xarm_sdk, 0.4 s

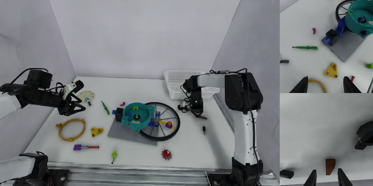R 370 -353 30, -10 -32 -94, 95 -30 0, 34. L 249 281 211, 44 -60 -67, -81 -59 -1, 48. Camera -174 11 666, 75 0 -66, 2 -100 2
right.set_servo_cartesian([369.9, -352.5, 29.9, -179.8, 19.5, 72.5])
right.set_gripper_position(302)
left.set_servo_cartesian([248.7, 280.8, 210.9, -179.3, -47.7, -54.7])
left.set_gripper_position(430)

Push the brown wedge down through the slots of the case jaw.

right.set_servo_cartesian([374.8, -358.1, 16.8, -180.6, 19.3, 72.2])
right.set_gripper_position(307)
left.set_servo_cartesian([248.7, 280.8, 210.9, -179.4, -47.6, -54.6])
left.set_gripper_position(429)
